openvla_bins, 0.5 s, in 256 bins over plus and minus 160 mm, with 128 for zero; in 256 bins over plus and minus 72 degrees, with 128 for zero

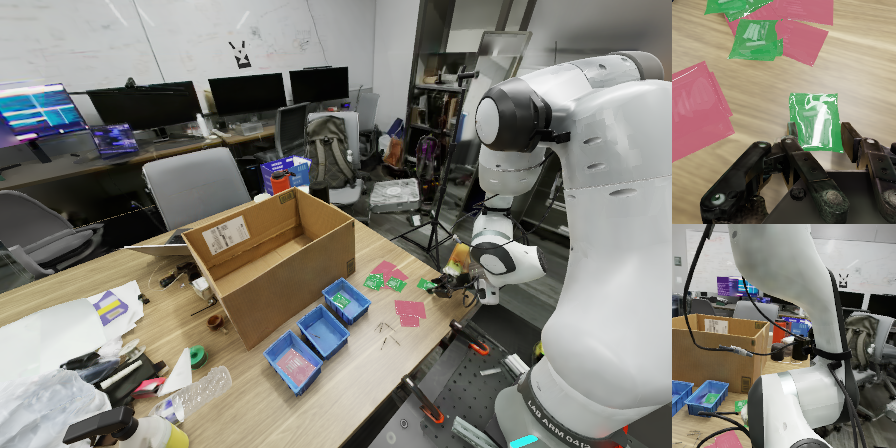R 348 225 888, -52 38 77, 58 -51 64, 41. Camera 738, -5 -81 -59

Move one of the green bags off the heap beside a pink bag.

128 127 127 128 128 128 237
